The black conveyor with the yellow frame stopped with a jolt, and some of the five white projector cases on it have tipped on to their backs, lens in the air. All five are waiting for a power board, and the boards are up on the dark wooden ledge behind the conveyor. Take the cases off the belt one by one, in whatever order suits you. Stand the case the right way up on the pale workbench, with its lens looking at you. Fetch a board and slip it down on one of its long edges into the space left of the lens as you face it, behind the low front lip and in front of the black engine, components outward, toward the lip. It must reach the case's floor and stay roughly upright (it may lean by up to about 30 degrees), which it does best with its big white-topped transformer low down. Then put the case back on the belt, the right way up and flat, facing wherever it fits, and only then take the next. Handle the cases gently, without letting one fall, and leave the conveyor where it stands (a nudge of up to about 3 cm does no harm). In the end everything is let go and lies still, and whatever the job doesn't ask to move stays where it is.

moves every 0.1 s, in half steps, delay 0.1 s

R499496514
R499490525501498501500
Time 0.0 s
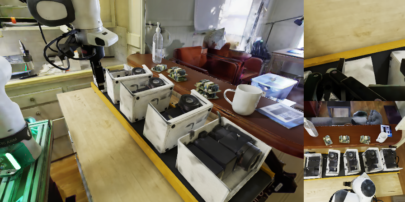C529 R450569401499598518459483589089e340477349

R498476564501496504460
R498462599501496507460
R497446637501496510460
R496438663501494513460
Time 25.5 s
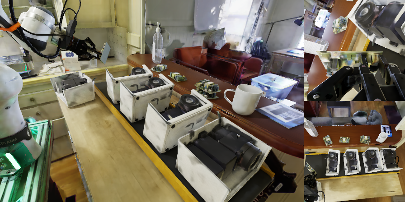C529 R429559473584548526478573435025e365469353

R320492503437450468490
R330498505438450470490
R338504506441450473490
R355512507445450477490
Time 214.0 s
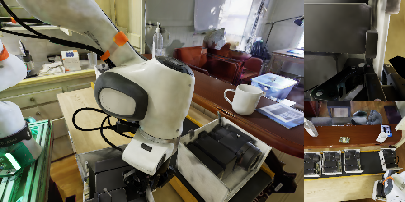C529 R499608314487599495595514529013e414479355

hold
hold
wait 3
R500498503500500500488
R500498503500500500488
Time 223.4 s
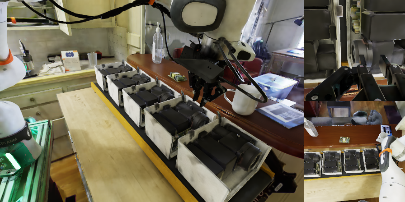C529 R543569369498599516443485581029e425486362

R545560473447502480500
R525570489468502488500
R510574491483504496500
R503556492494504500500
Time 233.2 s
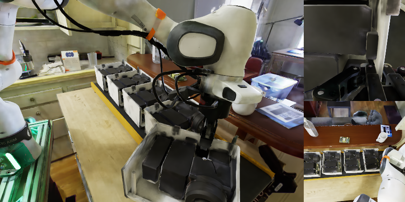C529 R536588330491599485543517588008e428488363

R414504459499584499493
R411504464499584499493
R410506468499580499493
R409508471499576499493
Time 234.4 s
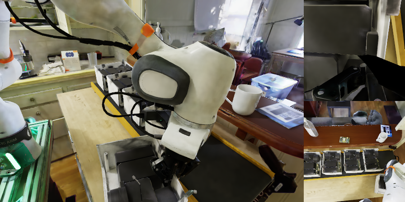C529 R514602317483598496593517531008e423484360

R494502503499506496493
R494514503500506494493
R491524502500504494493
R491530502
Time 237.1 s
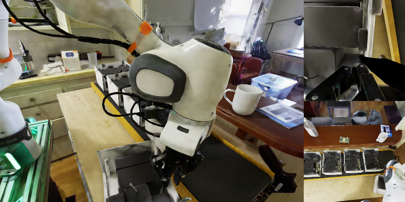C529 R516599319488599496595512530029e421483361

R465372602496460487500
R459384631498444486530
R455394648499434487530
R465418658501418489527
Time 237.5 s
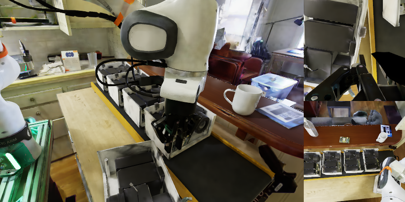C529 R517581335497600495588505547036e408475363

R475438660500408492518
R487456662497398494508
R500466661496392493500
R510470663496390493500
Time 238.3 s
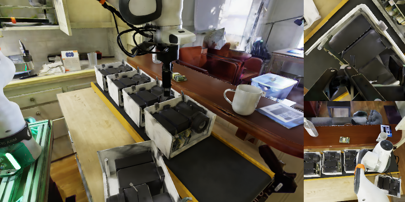C529 R517566388508600500506500600059e396471370

R537468669493390490500
R541472671493390490500
R544476671493390490500
R548482667492392491500
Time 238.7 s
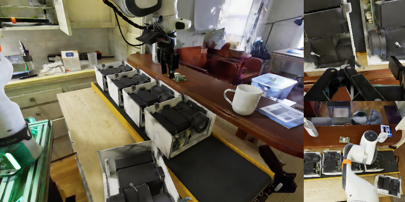C529 R519561415513599503452503588059e399472374

R551488661490392492500
R553498651490392495500
R553506643487392498500
R557518632487390501500
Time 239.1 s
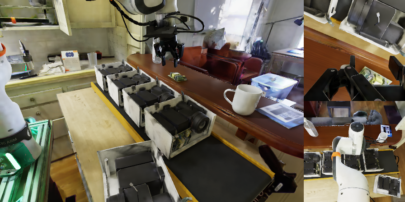C529 R524558440515599508414509550059e407476381

R561526625489390502500
R568534617491390505500
R571540611493392507500
R567552593494408505500
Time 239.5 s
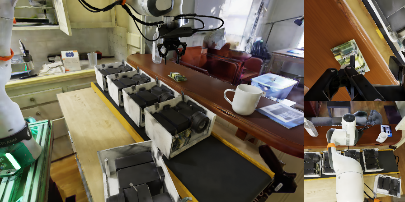C529 R528562458509599510400509496059e420486389

R564564577496426504500
R553564547496452501500
R540556526496474498500
R528532510497486497500
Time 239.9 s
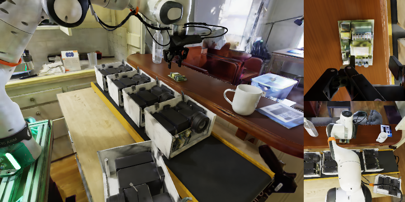C529 R534571470502599512408506462059e432500396

R520510501497492497500
R516494499496494496500
R513492496496496496500
R510494496496496498500
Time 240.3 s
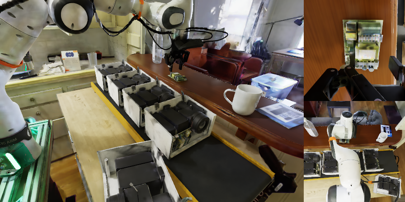C529 R536574471502599512409506460059e434504397

R509498495
R509500495
R507502496
R504502499
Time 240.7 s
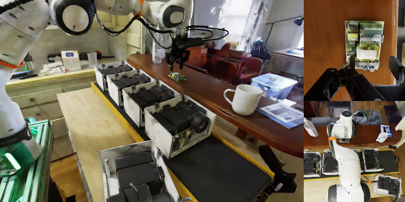C529 R537574471502599511409506458059e435505398

hold
hold
hold
hold
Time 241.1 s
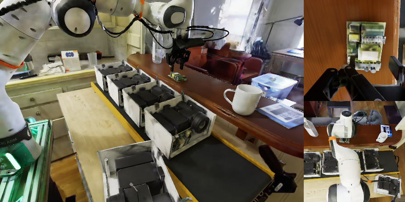C529 R537574471502599510410506458059e435506398

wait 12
R499510499
R501518499
R501528501
R506534503
R508536506
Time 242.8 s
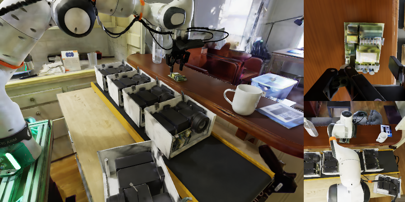C529 R536576470501600510410505458059e435506398

R511538509
R512530508503502494500
R512524508503502494500
R511514506
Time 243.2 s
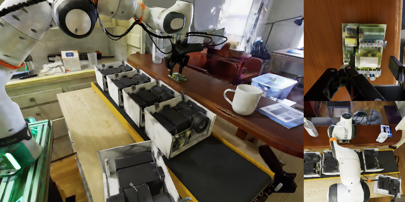C529 R536580471500600510410505458059e436507398

R510508505
R510504502
R510504502
R510502502
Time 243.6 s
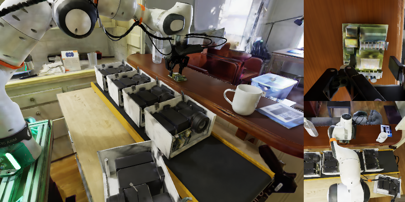C529 R536581471501599510410505458059e436507398

R508502503
R507502502
R504502502
hold
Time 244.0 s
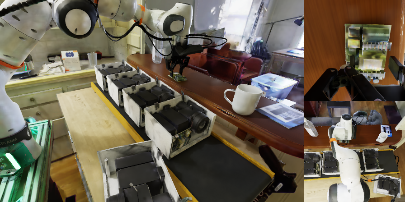C529 R537582471502599511410507458059e436507398

hold
hold
hold
R499498499500500500460
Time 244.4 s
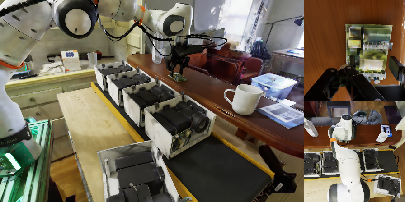C529 R538582471502599511410507458059e436507398

R499498499500500500460
R499498499500500500460
R497498500500500500460
R497498500500500500460
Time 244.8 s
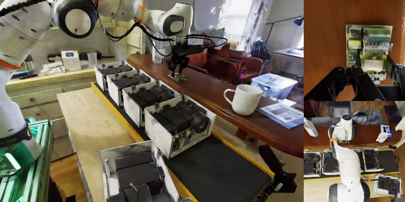C529 R538582471503599511409507458043e436507398

R497498500500500500460
R497498500500500500460
hold
hold
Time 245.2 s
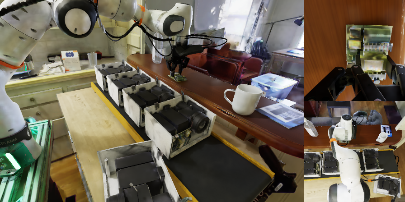C529 R538582471503599511409507458043e436506398

hold
hold
R500490503
R501482501
R501470501499510501490
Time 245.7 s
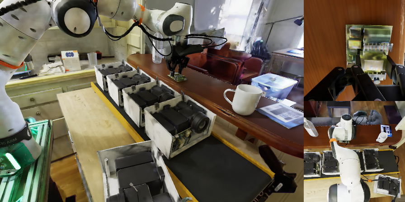C529 R537581471503599511410507458043e435506398

R500462503499520501490
R500468503497542503490
R497478503497558506490
R496488504495572507490
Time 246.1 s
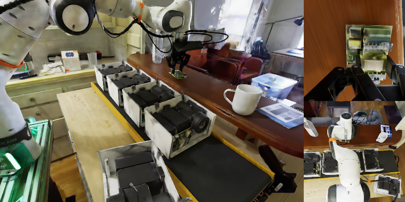C529 R538577471505599510405508470043e434505398

R496496504495578507490
R497498506497580506490
R498498507498582504490
R498496507500582503490
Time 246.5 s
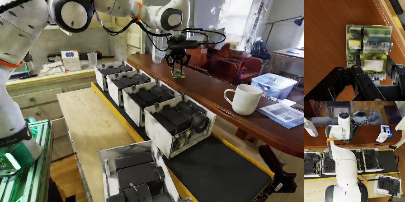C529 R538577471507600506401507508043e433504400

R498496507500582503490
R498496507501582501490
R497496508501584501490
R497498508500582500490
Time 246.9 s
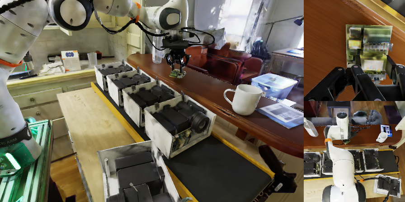C529 R538576470509600503413507548043e431504403

R497498508500580500490
R495502510500570500490
R495506510500562500490
R495514510500546500490
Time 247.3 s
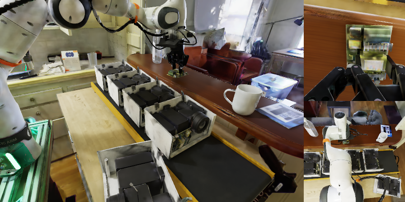C529 R538576471511599499438508578043e430504405

R497520508501534501490
R495528507500520503490
R497534508500510503490
R498536510
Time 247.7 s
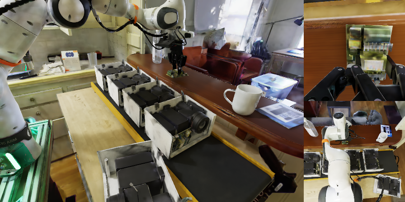C529 R538577470512599498452508587043e429504406

R501534513
R499530514
R499524514
R501520516
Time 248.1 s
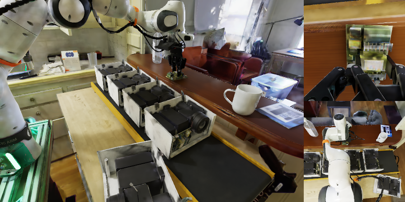C529 R538580470511599497453508588043e429504406

R502516514
R502514514
R502514514
R502514514
R502514514
R504508510
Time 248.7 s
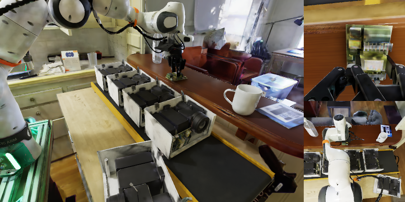C529 R537581471511599498453507588043e429504406

R507502507
R505500506
R504500502
hold
